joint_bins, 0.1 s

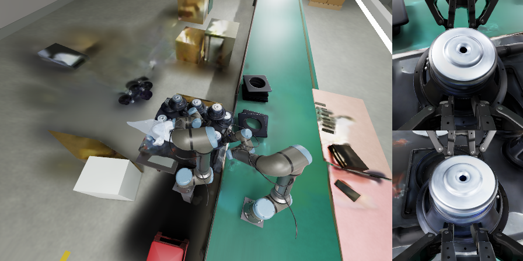R joints -45 -112 -120 -11 111 -34, 455 117 91, 7 57 -82, 99 -12 0, 32. L joints -62 -101 -119 -70 63 130, 470 242 92, -6 -56 -82, -99 12 -1, 32. Camera -263 91 1304, 51 19 -84, 37 -93 1

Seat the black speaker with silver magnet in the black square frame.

130 127 130 127 128 129 92 131 128 128 126 128 130 92
